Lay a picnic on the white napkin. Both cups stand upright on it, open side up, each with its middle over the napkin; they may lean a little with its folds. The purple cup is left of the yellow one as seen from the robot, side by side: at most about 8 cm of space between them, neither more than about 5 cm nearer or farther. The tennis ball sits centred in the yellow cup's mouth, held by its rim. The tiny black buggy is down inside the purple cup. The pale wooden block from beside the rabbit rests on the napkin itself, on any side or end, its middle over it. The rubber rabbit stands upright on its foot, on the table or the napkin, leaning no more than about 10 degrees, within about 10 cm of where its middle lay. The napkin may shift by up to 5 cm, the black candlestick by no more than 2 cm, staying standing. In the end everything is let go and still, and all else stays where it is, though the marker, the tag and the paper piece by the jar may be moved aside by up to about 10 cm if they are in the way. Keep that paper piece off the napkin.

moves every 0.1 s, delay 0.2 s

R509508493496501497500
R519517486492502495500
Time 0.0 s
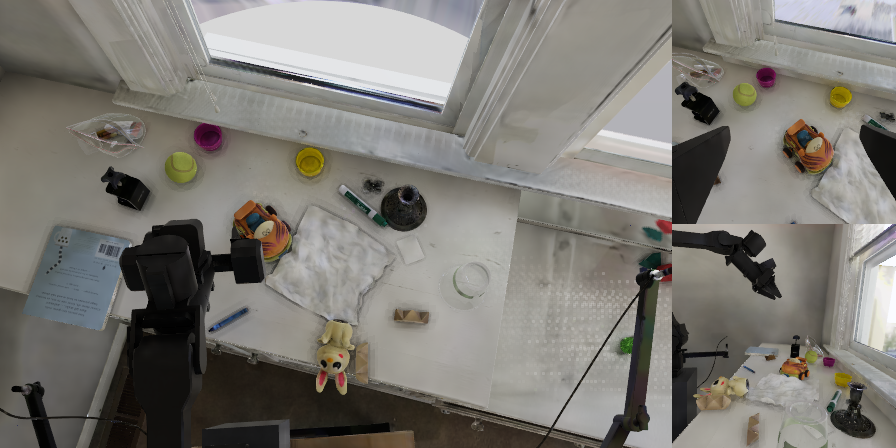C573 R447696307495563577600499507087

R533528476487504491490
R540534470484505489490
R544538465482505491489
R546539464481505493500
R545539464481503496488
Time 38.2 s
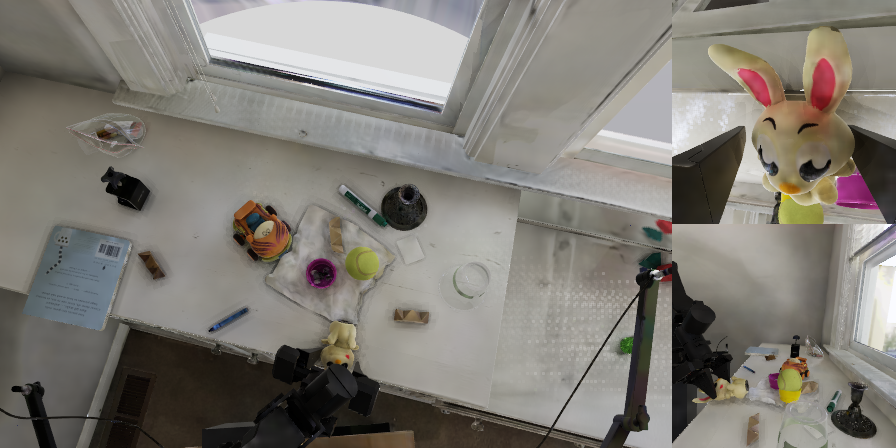C573 R499764266533579553408513537052

R500500499500500500483
R500500500500500500483
hold
hold
hold
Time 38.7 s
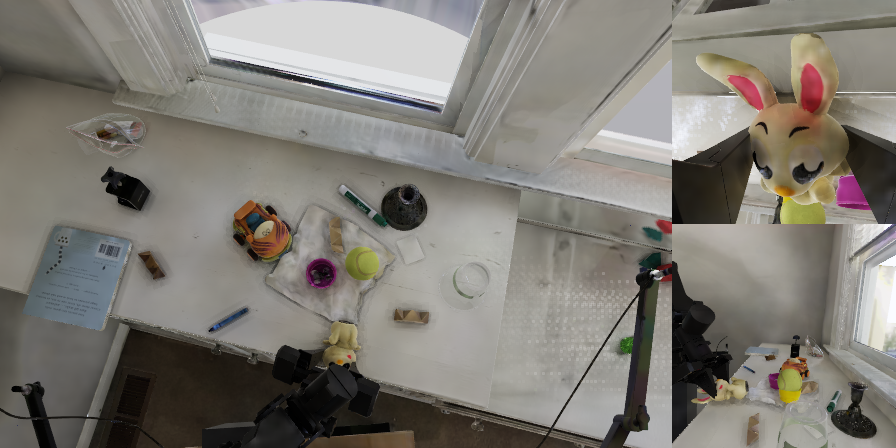C573 R499764266533579553408513537052

R500490500
R499480500
R500479500495488489490
R501484500490476477490
R501488500486468470490
R500489500486467469490
R501489501485467468490
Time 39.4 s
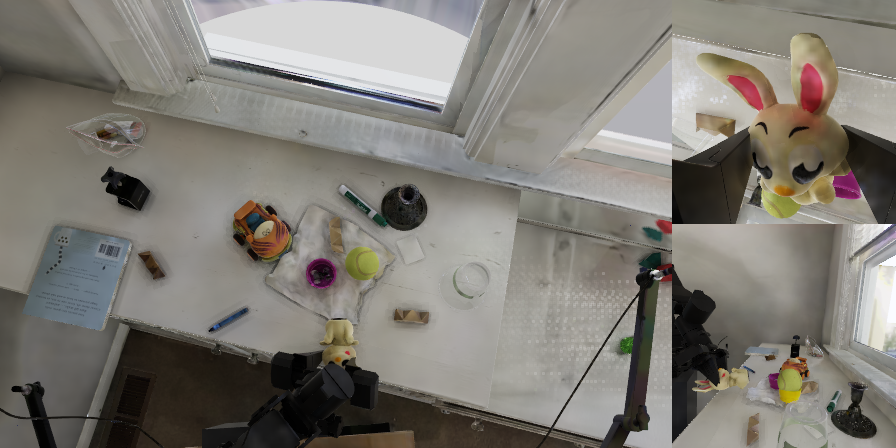C573 R499756267537576554408539508052

R502488502484467467490
R503488504483469466490
R503490505483469466490
R504490506482470466490
R504491506482471466490
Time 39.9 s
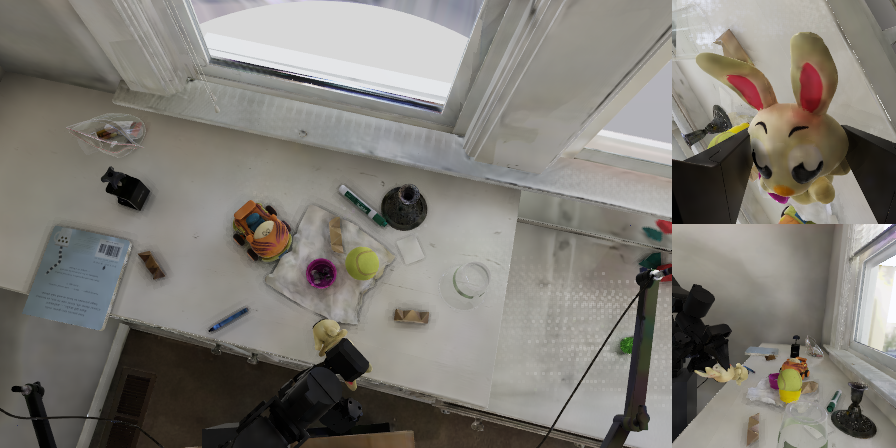C573 R500751268545568557454573449052

R504492507481472466490
R505492507481473466490
R505493507480473465490
R505493507479474464490
R505497507478476463490
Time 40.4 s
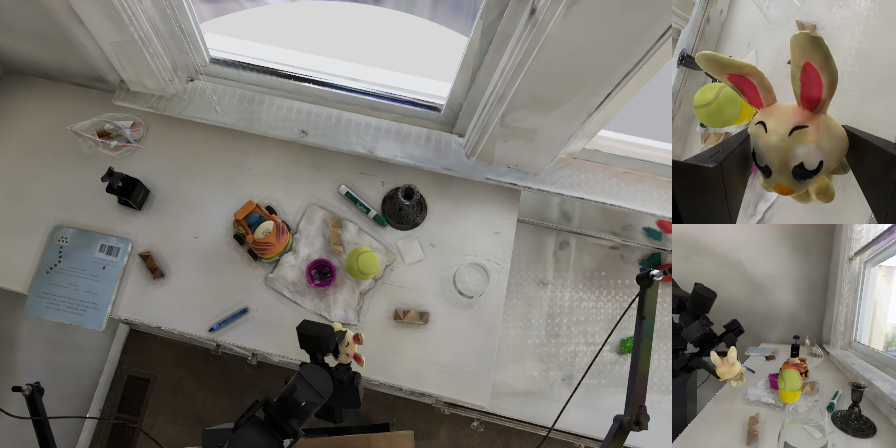C573 R502747272552559562530556423051

R504501507478477463490
R502508504479478465490
R501510501480479466490
R500513500488488480490
R500512500496496494490
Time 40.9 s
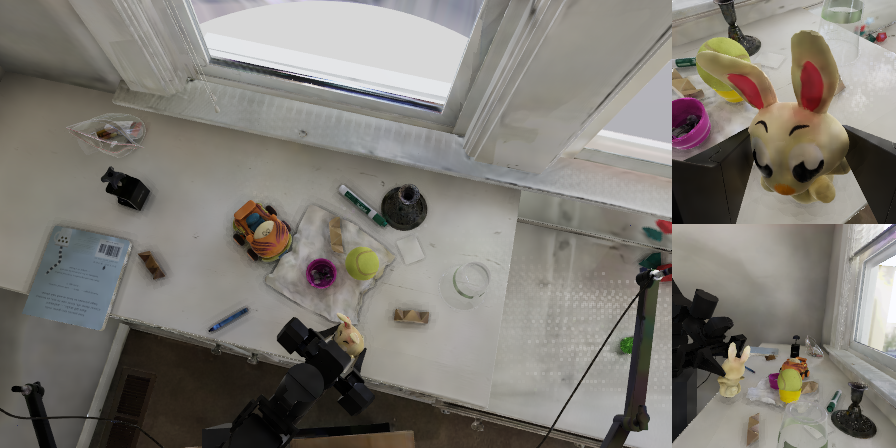C573 R503749274558548566577494437051

R501507500
R500503500
hold
hold
R500500499500500500536
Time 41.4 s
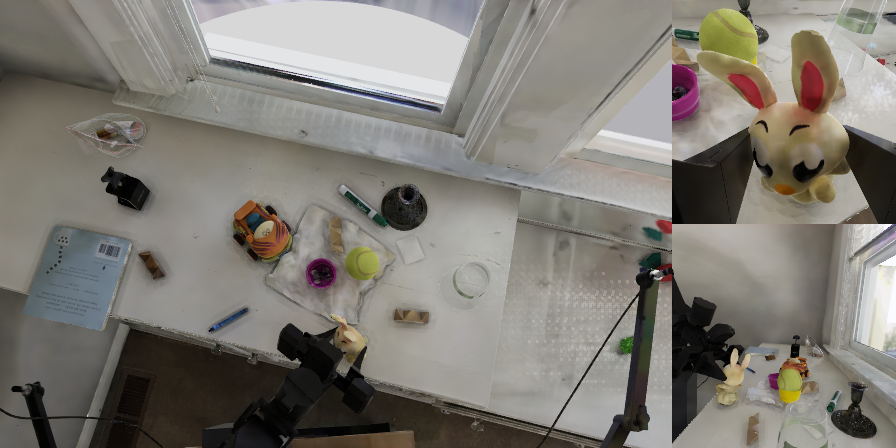C573 R503752275558547566579487440051

R500500499500500500536
R500501500500500500528
R500500500500501500507
hold
hold
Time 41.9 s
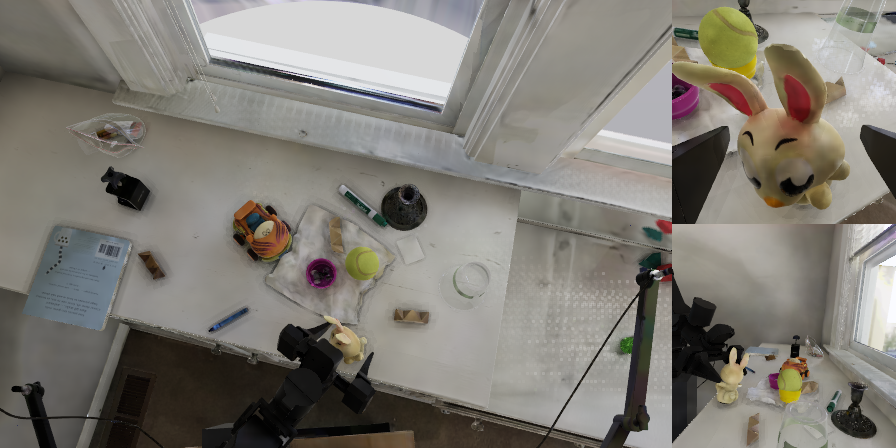C573 R503752275558548566579487440087

hold
hold
R498491497498500501500
R495482495495500503500
R493475492493501505500
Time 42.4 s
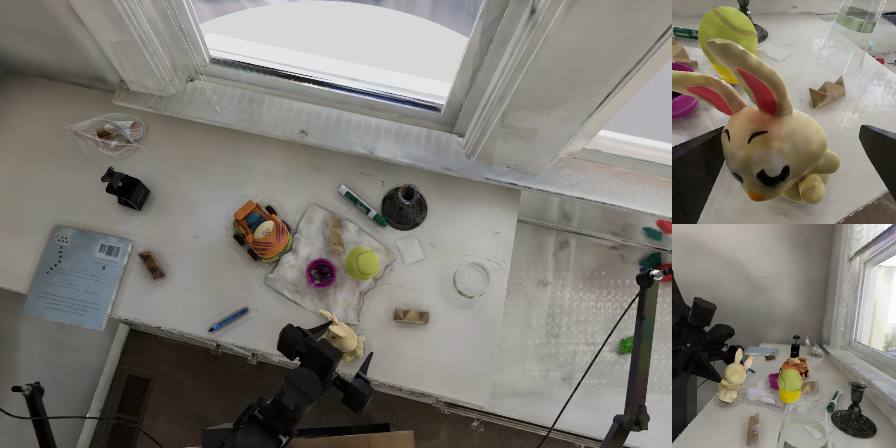C573 R503750274558547566579487440087

R492471491493501506500
R491465490492502507500
R490461489491502507500
R491464490491502506500
R493469491493501505500
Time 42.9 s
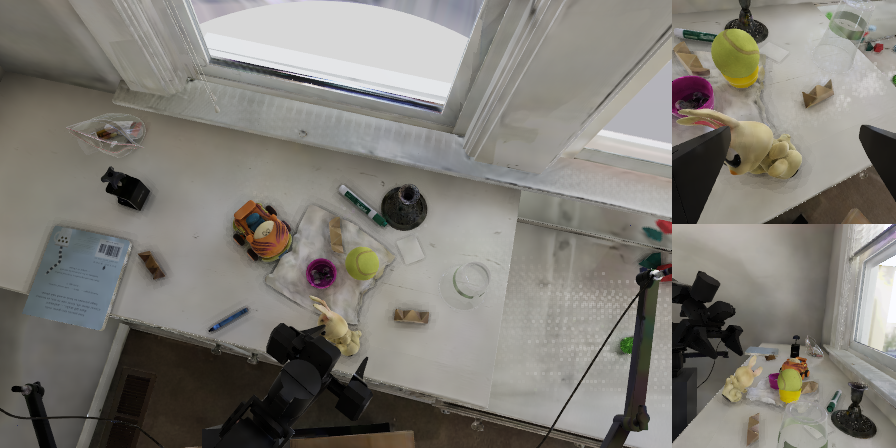C573 R499735270553563557579487440087

R496483495496500503500
R499495498
hold
hold
hold
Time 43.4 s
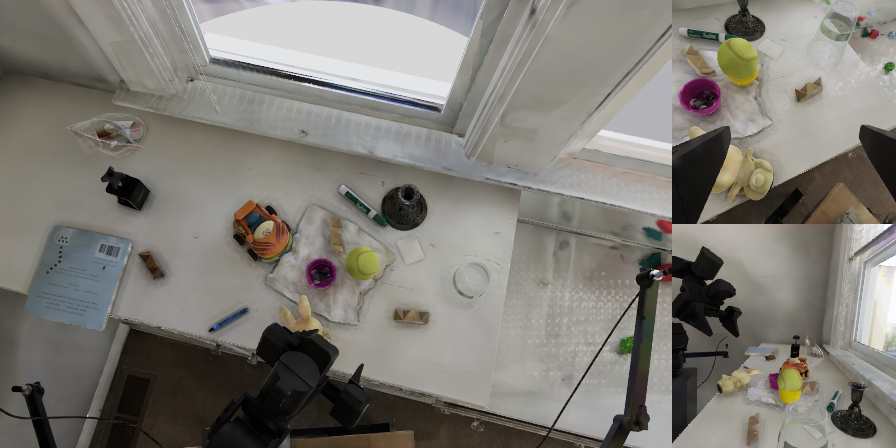C573 R497727268551568552579487440087

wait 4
R493508505488491501500
R487516510475482502500
R483520513468475502500
R482521513466473502500
R482521513467471502500
R482520512468470502500
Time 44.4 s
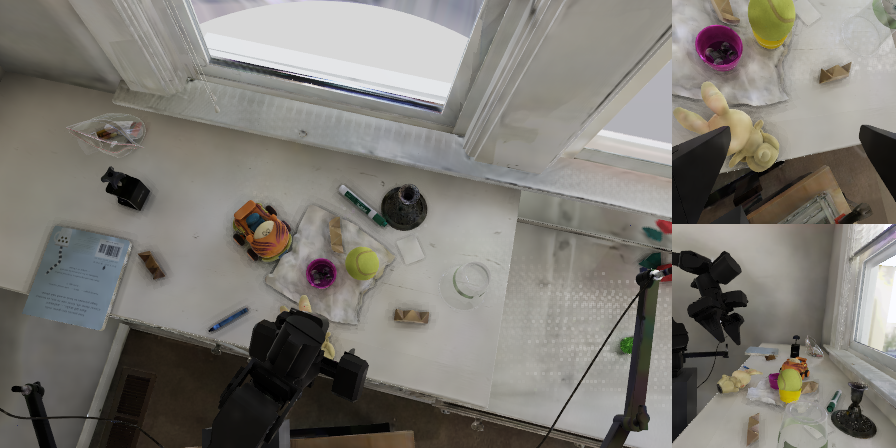C573 R491734272534588534593474475087

R483520511468469503495
R482519512468468504495
R484518511471470504500
R485517510474472504500
R492509506485483502500
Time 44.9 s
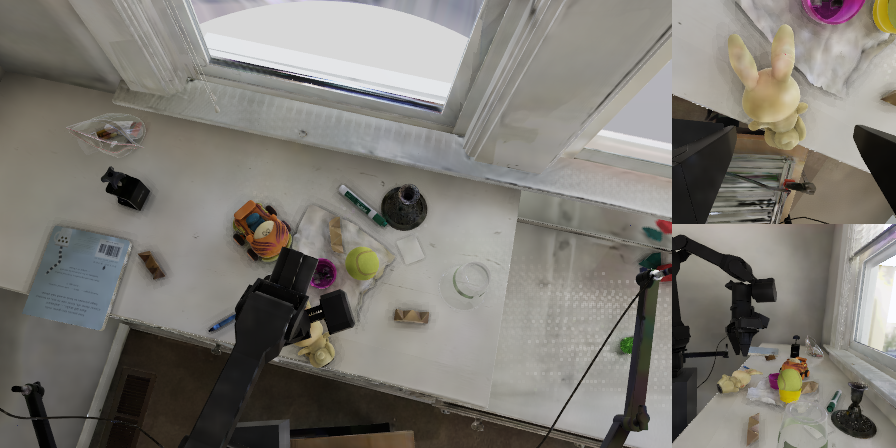C573 R482744278518598496590485541082

R497502502495494501500
hold
hold
hold
hold
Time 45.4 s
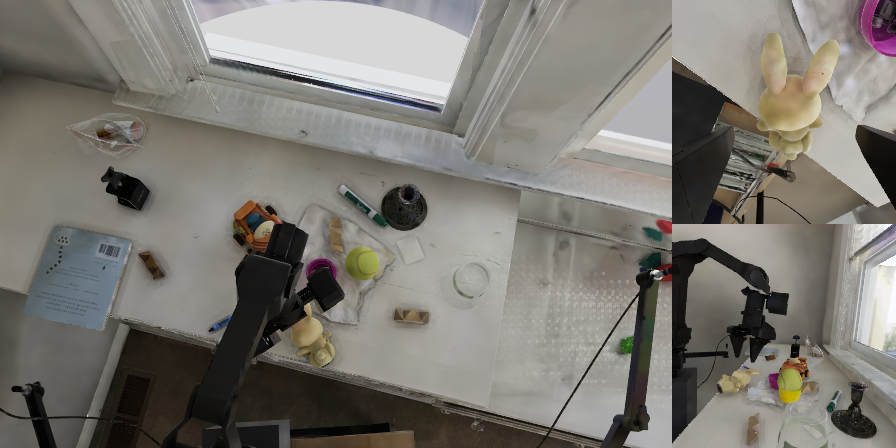C573 R480747279517597486584493555082

R502512499
R503524498
R505532497
R505531498
R503526499
R503520499
R502511499501500500460
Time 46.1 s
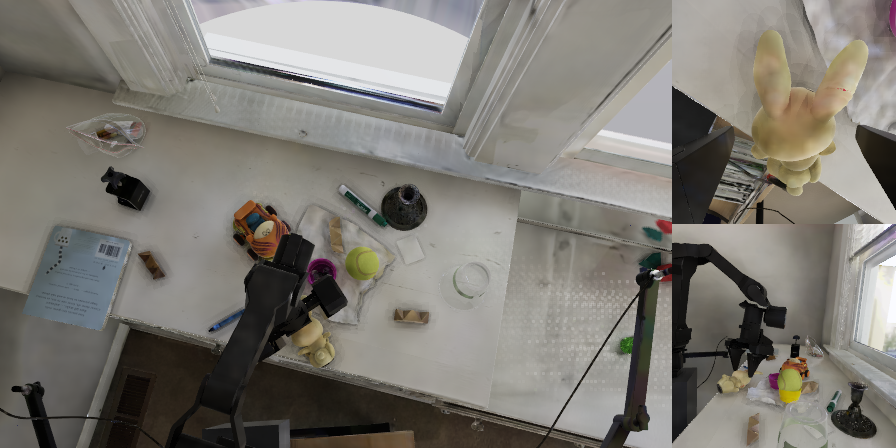C573 R482760278517598486584493554082

R501504499500500500460
R500501500500500500468
R500500501500500500484
R500500500500500500484
R500500501500499500484
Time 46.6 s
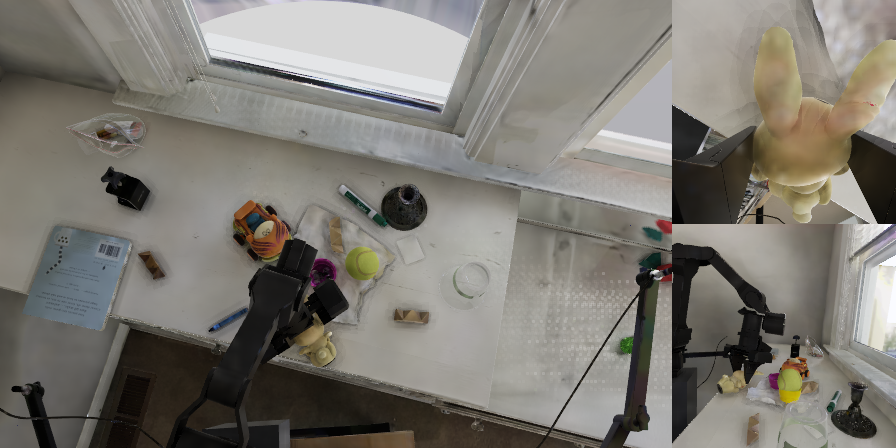C573 R482763277517598486584493554051

R500488500501500500490
R500477500
R502472501515514497490
R503474501528527496490
R512479499535533496490
R519483497536532497490
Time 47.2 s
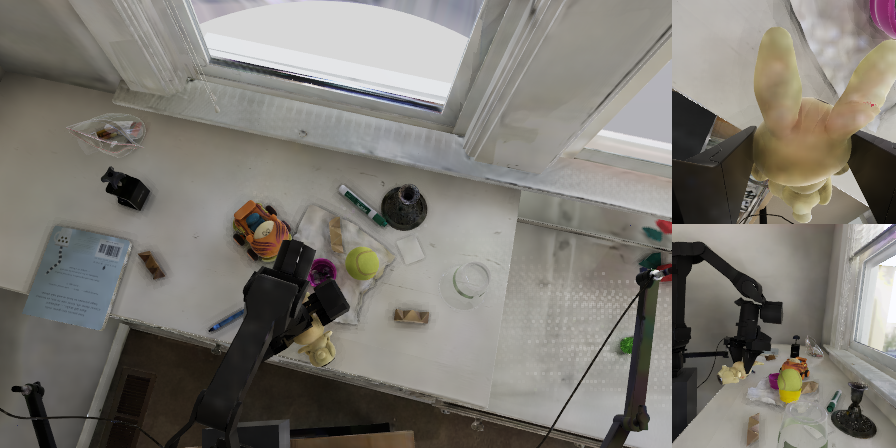C573 R483753278520598501591481536051

R525488496537531498490
R526490495538530499490
R527492494539528499490
R527492494539526498490
R524496495536522499490
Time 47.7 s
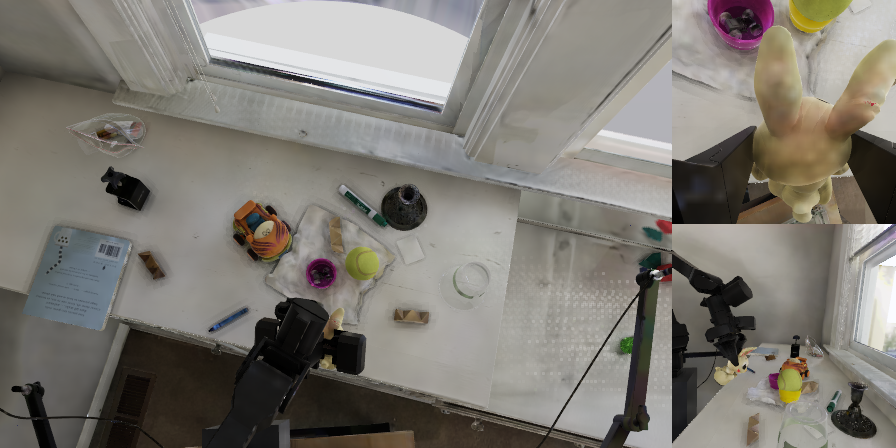C573 R495747276538581545591475468051

R521500496532518499490
R512507498526513499490
R504511500521510500490
R500513500511505500490
R500513499503502500490
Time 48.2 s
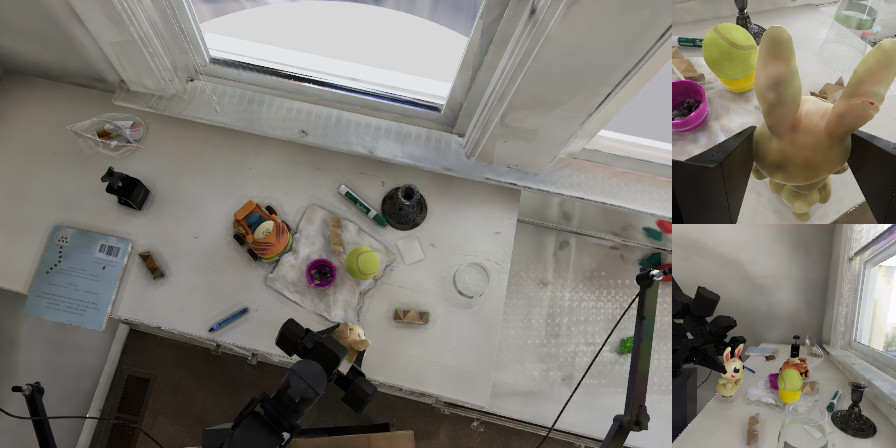C573 R503749275557550566576498435051

R500507500
R500503499
hold
hold
hold
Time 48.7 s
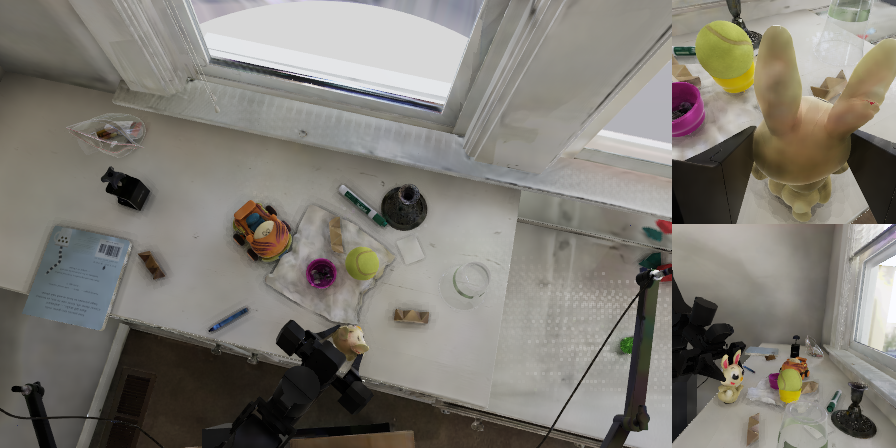C573 R503751275558548566575500434051

hold
R500501500500500500536
R500500500500500500536
R500500500500500500529
R500500500500500500507
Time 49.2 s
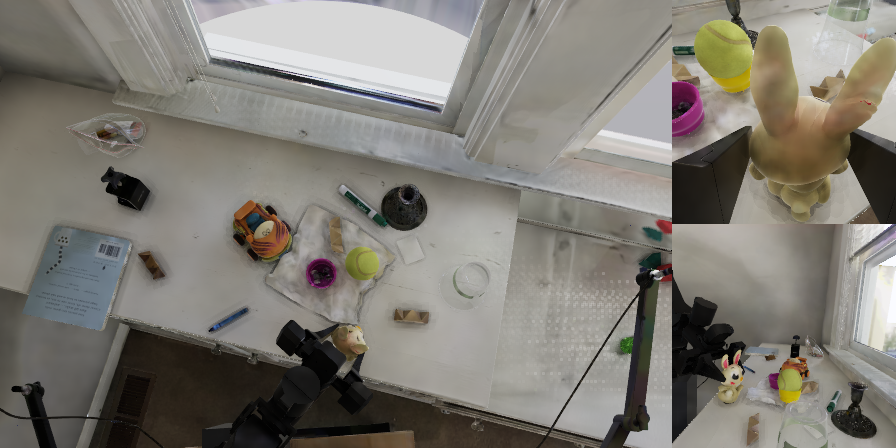C573 R503752275558548566575500434079

hold
hold
hold
hold
R497491498498500502500
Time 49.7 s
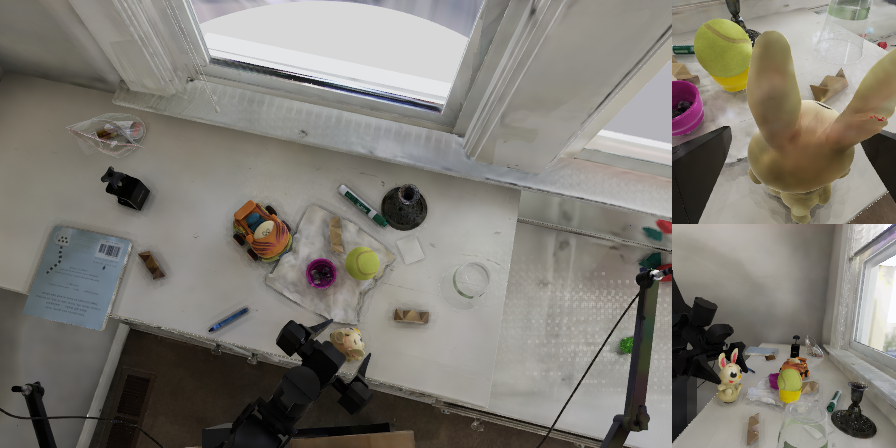C573 R503752275558548566575500434086

R495482495496500504500
R493475492494500506500
R492471491493500506500
R491465490492500507500
R490461489491500508500
R491463490493500507500
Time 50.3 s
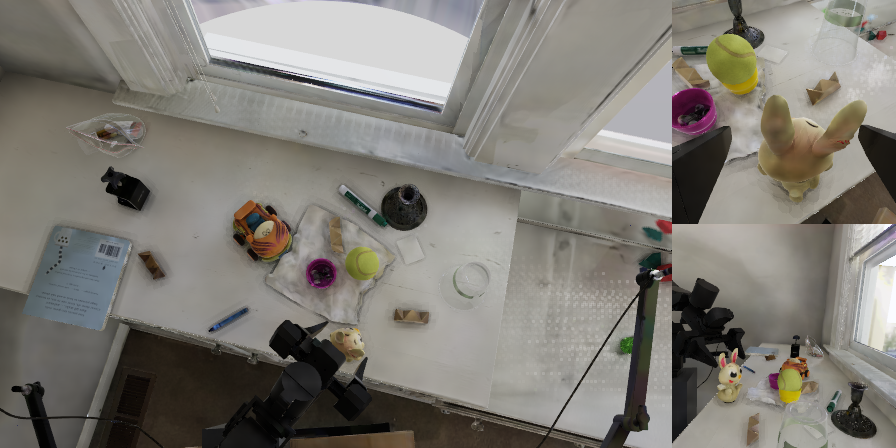C573 R500741272554558561575500434086

R492468491494500506500
R496483495496500503500
R499494499
hold
hold
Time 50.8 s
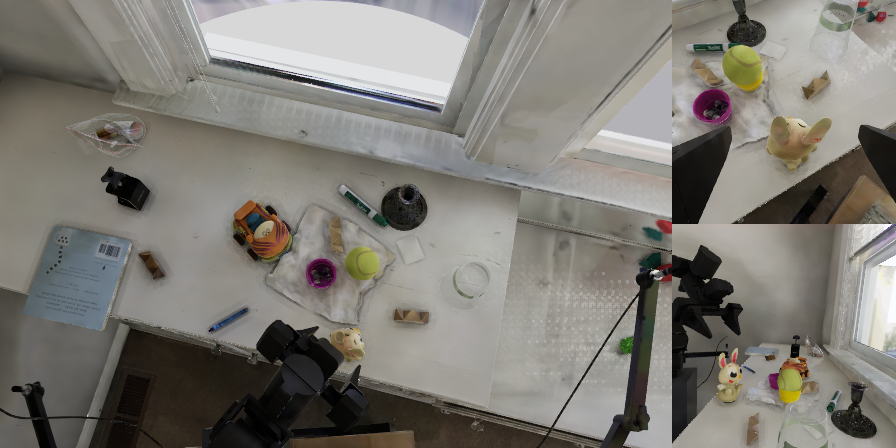C573 R497727268548569554575500434086

hold
hold
hold
hold
hold
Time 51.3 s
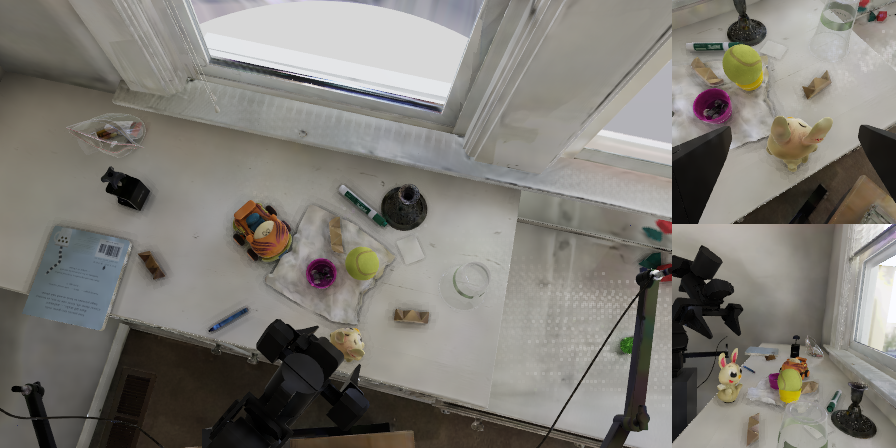C573 R497727268548569554575500434086

hold
hold
hold
hold
hold
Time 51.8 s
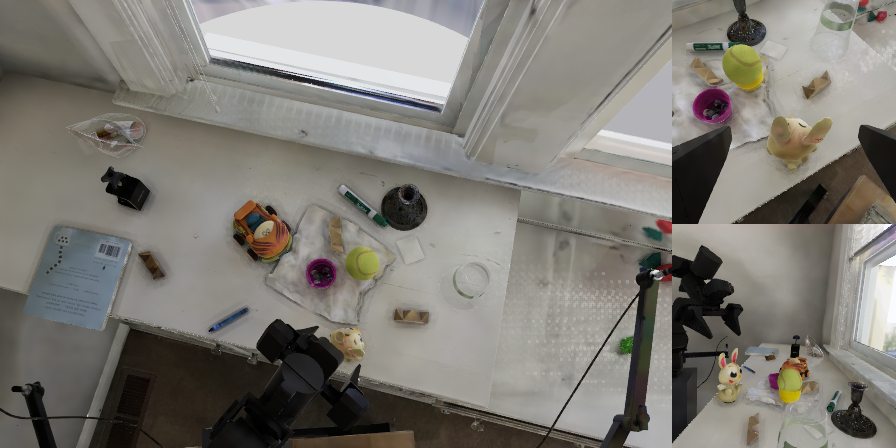C573 R497727268548569554575500434086

hold
hold
hold
hold
hold
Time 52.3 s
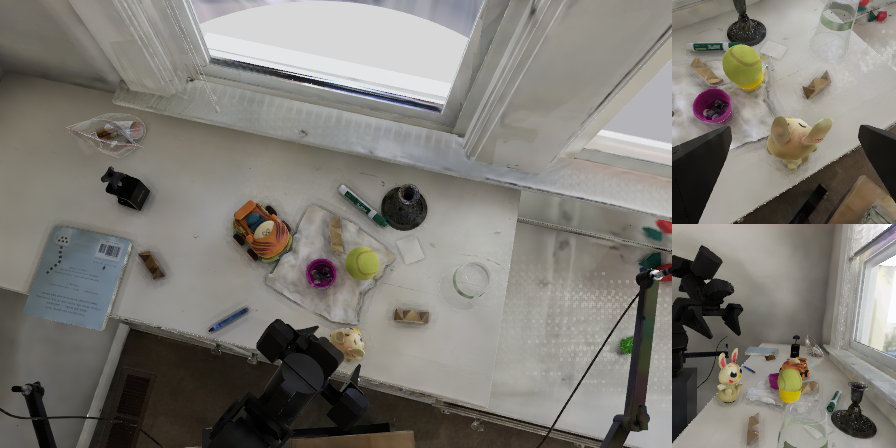C573 R497727268548569554575500434086

done
